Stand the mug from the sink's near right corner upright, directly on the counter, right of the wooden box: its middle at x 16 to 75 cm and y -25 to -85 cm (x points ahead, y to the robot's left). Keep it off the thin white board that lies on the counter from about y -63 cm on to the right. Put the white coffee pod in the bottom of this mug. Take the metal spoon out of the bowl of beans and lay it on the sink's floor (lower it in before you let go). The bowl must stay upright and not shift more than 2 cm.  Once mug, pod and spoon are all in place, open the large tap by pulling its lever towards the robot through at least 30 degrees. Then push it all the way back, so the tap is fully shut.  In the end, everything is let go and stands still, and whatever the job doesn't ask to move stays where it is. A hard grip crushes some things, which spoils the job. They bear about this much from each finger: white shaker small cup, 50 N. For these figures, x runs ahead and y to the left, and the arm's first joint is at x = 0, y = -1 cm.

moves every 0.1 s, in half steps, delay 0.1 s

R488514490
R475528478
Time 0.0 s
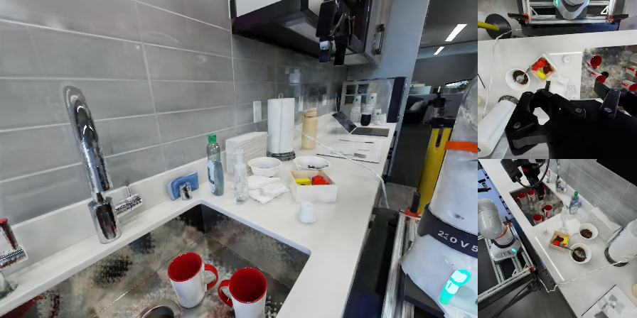C519 R553493376497600503432500427084e631445283

R449558455501498498500
R425580436
R409602420502498499500
R402614410504498499500
R400620407504498499500
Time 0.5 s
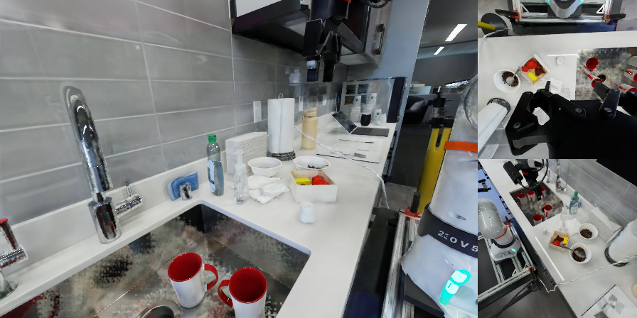C519 R542504366498600502433501425084e630445283

R400622407
R400622409502500499500
R398622409501500498500
R395622410501498496500
R396622408
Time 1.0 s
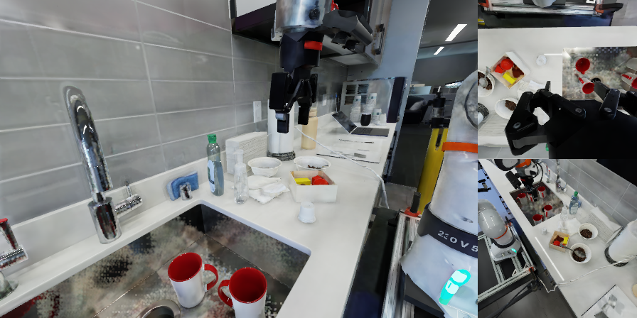C519 R523527349499600504435503424084e627441288

R397628411499498496500
R399634413
R407646422497498495500
R412654425495498494500
R421664437495498494483
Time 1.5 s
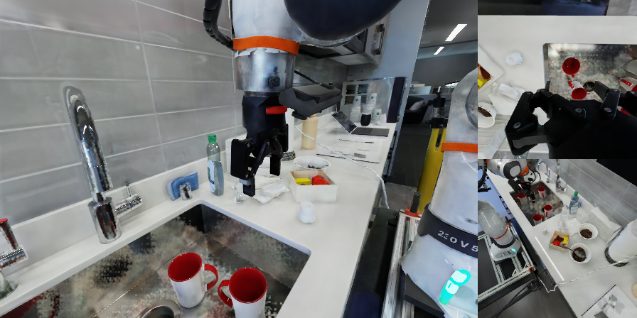C519 R507550334500600507438506422084e608431298

R426670448495500494483
R436664462495500494474
R443660468491500495484
R452644473489500497483
R457630477489502497492
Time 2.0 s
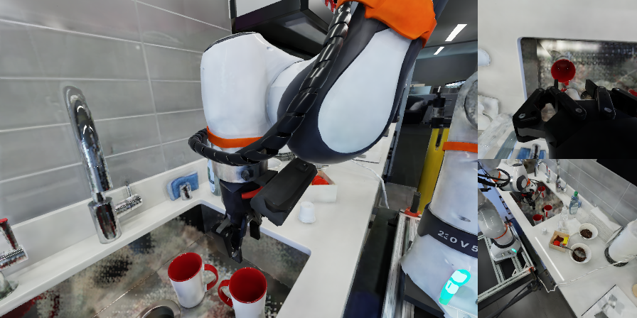C519 R498579327503599510441510420055e576429318

R465602483490504497490
R472578489494504498500
R476546491
R481520494
R484504497
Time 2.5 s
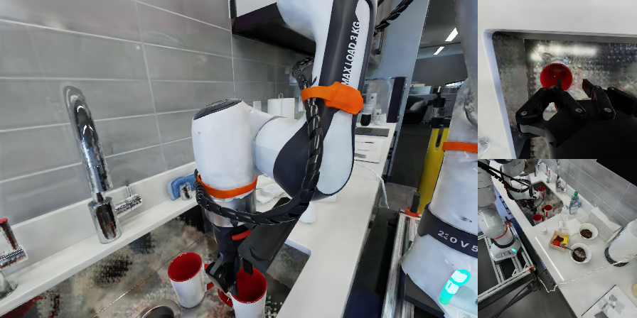C519 R495596325506600504440507420044e557437335

R487496502
R489496503
R491496503
R493496504
R495496503
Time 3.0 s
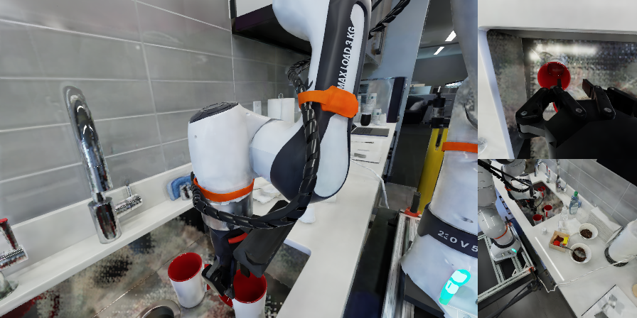C519 R493596324505600505440507420044e555437336

hold
hold
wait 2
R501514502
R501530504
R499556504500500500491
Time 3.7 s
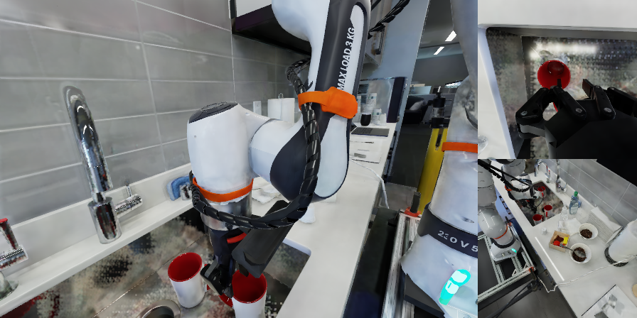C519 R493596325504600506440507420044e554438336

R498578499498500499491
R497586495496500499493
R496584493495502496500
R496570493495502496500
R494556492
